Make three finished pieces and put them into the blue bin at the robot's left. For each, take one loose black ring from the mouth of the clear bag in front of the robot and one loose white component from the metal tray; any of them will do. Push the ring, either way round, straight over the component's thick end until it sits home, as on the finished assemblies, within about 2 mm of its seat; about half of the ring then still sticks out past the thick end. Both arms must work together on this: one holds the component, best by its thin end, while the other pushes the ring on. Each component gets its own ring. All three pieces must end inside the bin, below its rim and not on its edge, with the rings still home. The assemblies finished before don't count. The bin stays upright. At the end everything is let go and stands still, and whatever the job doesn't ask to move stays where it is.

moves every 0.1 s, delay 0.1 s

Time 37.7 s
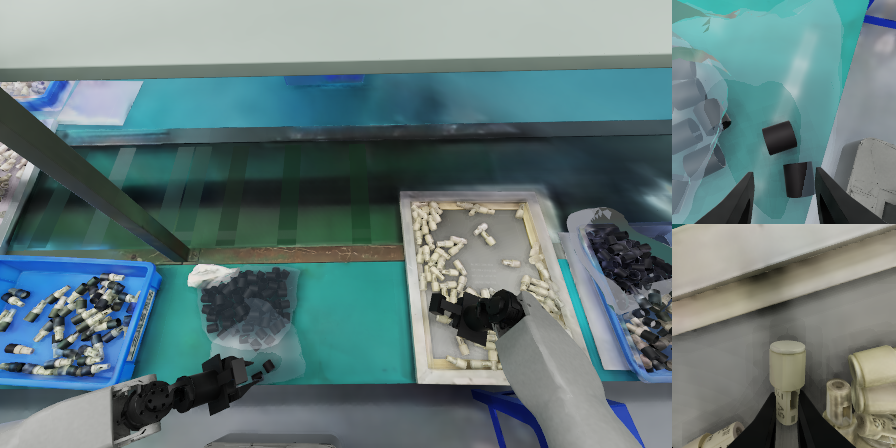C563 R572697281481598507532500595013e586603177 L452689253560576523535500406038e320630200

hold
hold
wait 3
L501502498500498500500
L502503496500496500500
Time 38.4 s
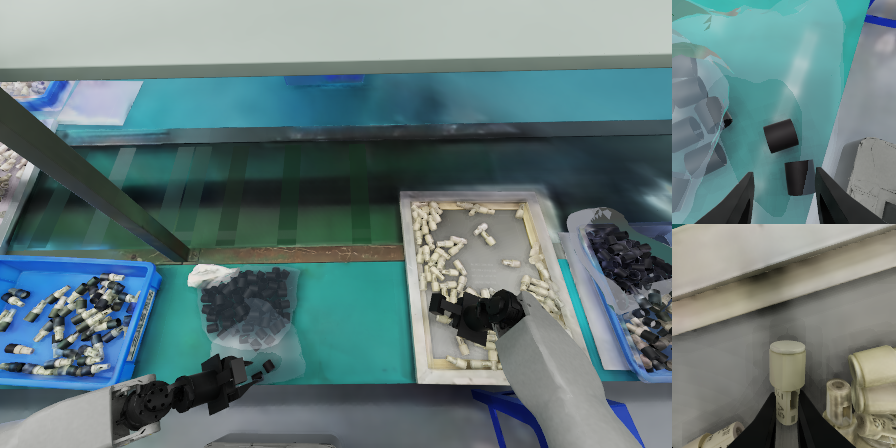C563 R572697281481598507532500595013e586603177 L452690253560576523536501407038e320630200

L504504493499495500500
L505506489498495500500
L507506488499496499500e504505498
L508506490499496499500e504504500
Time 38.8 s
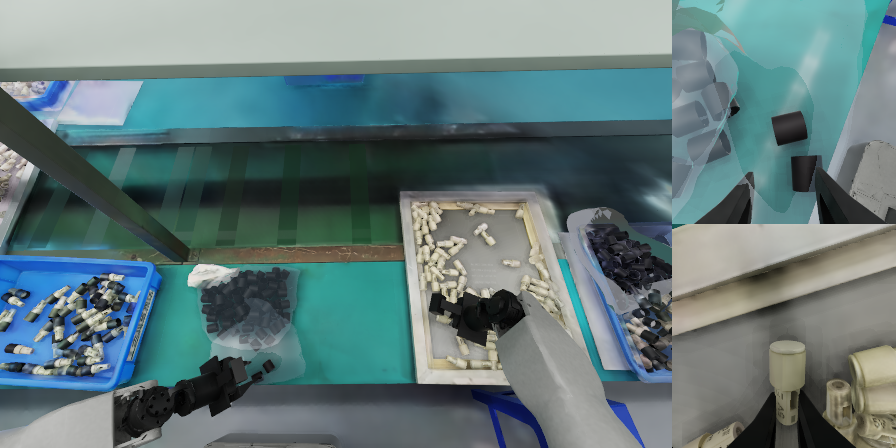C563 R572697281481598507532500595013e586603177 L451693252557577529544501410038e321632198

L506508494
L505507500
L504508499
L502508499
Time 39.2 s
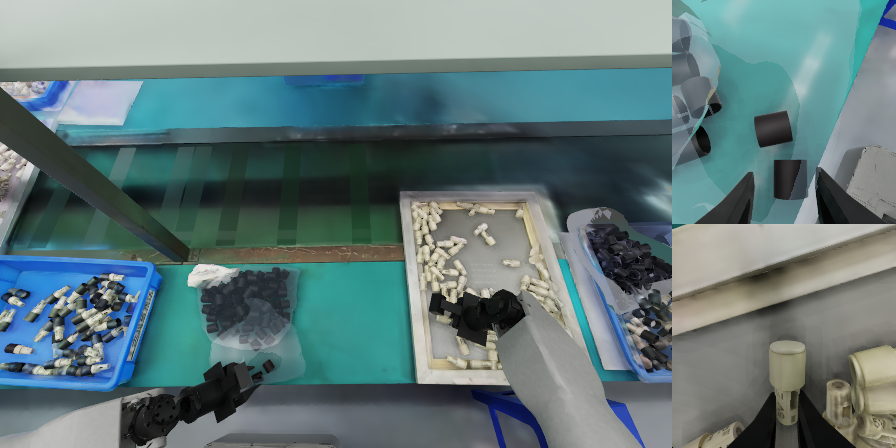C563 R572697281481598507532500595013e586603177 L452695251557577530546501411038e321633197

L503507496
L504504496e501498506
L504502497500500499495e501497506
L503500499500500500495
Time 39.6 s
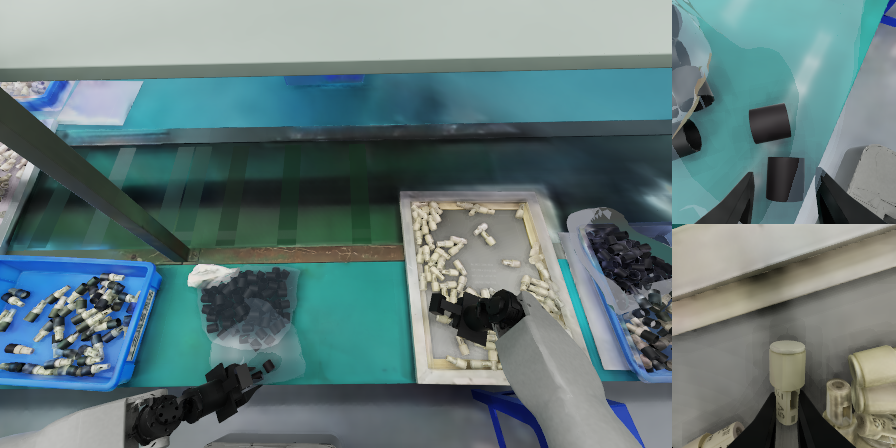C563 R572697281481598507532500595013e586603177 L453698250557577529545500411036e322633198

L502498501500500500490
L502499500500500500490
L503499499500501499490
L503499499500501500490
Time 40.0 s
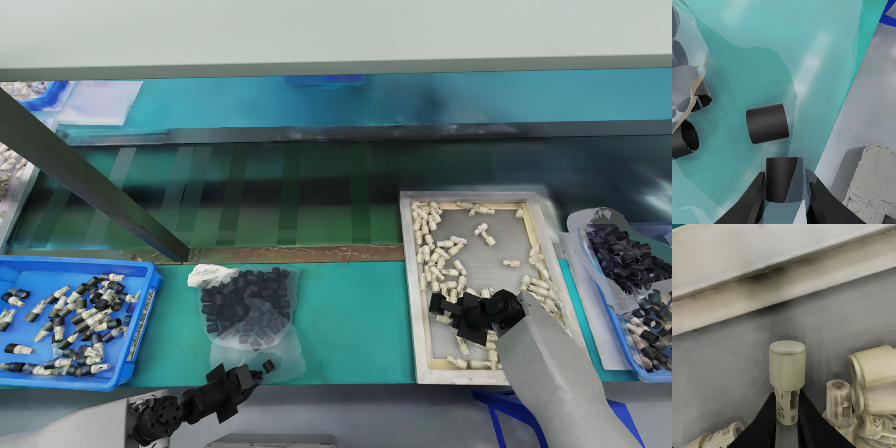C563 R572697281481598507532500595013e586603177 L453698250557577530545501411023e322633199

L501499500500500500490
L501500500500500500490
L500501499500500500495
L500500500500500500495
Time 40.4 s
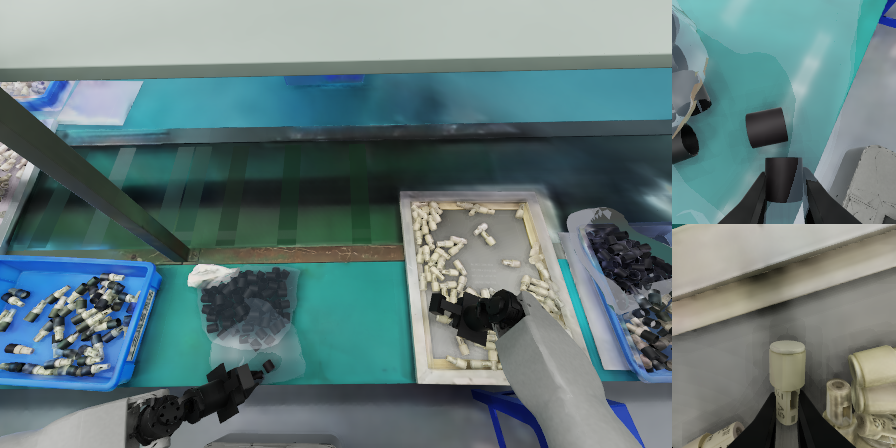C563 R572697281481598507532500595013e586603177 L453697251557577529545501411021e322633199

L500500500500500500495
L500500500500500500505
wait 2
R499487500 L501487500501501500500
R497473499499500501500 L501475501501502500500
R482461496496500504500 L507464510509511502500
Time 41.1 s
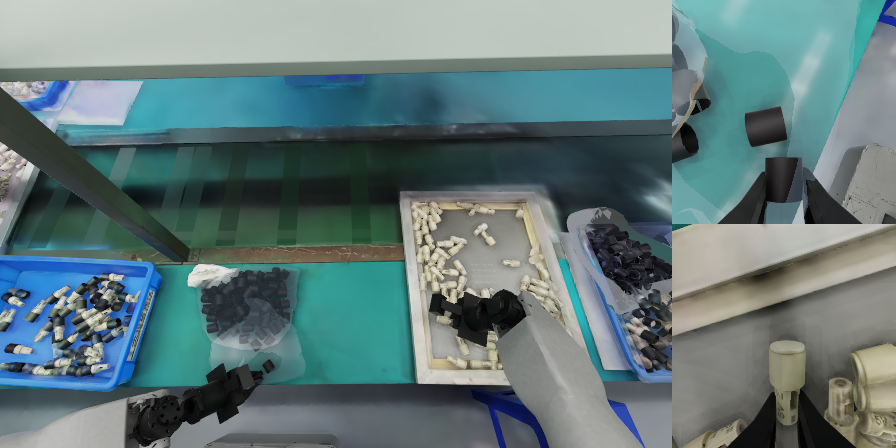C563 R571694279480598505532502595013e587601176 L454694249557577528544501410021e322631201

R468455496494501507500 L511460520517519504500
R448467494492501509500 L518464531521523506500e507466548
R438482492492500509500 L524467537522525506500e514466552
R432493488491500509500 L532472540524528506500e523468553
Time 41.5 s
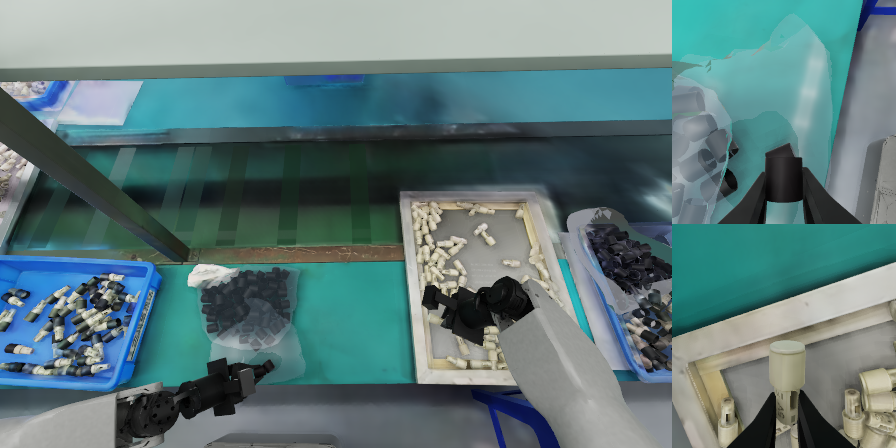C563 R558680277471596497534513593013e588598176 L457684255560575529524518405021e322625210

R428498485490500509500 L537474545525530506500e529470552
R431497487491500509500 L537476548526530507500e532472549
R433496488492499509500 L537477548525529506500e533476543
R441495490493500508500e486523509 L532480540520523505500
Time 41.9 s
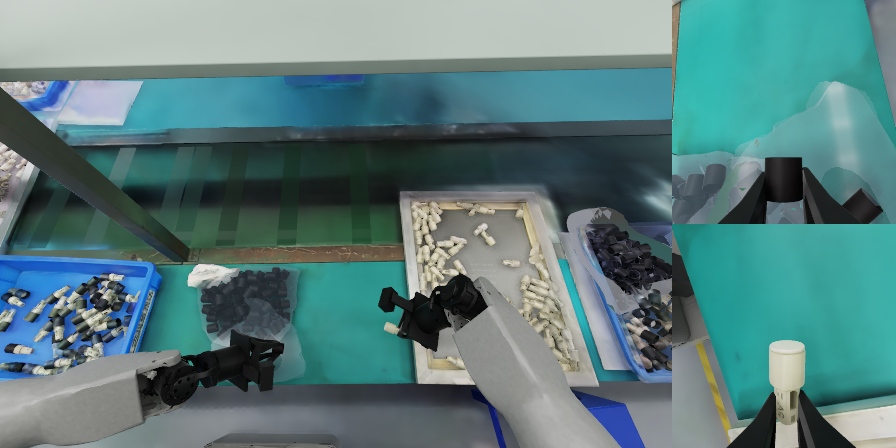C563 R529679271458589484532531589013e584604180 L471677270565571527482549415021e332615226

R447496492493500507500e485523509 L525485530515517504500
R458499494495500505500 L519493518510513503500e519499511
R466502494496499503500 L518495513508511502500e517508504
R474498500 L519500505505507501500
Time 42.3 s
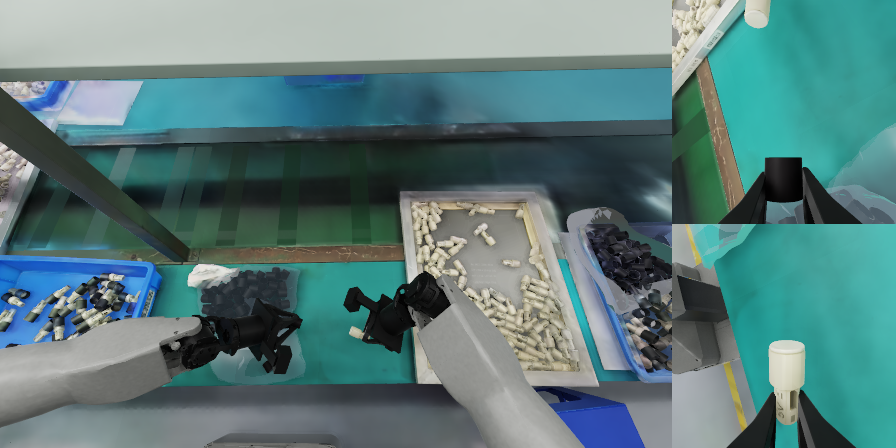C563 R512677269452585477529540587013e580611183 L479670281568568527465563431021e341611235

R478497502499500501500 L518505497503506502500
R482496505 L517502496502503501500e514513499
R485496506 L515500497e512516495
R488498505 L511501497
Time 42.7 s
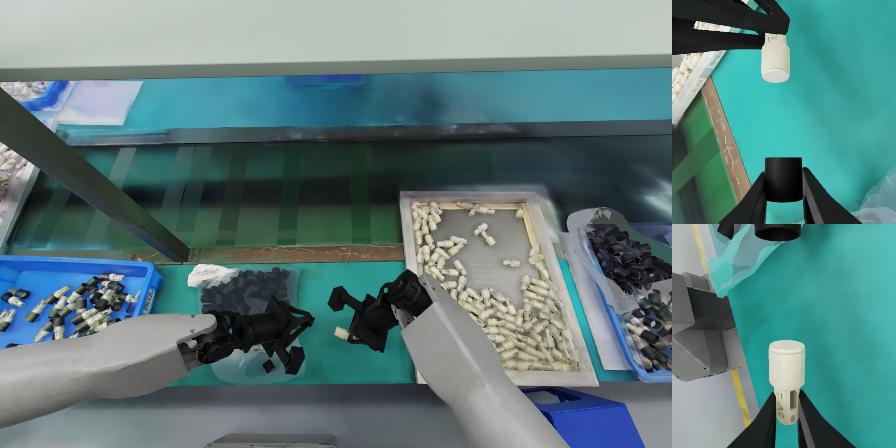C563 R506676270451584476529542586013e577613186 L486670281568568526461565435021e346614235

R491498504 L506508492
R495499502 L503505495
R498499501 Le501505497
Le500504497
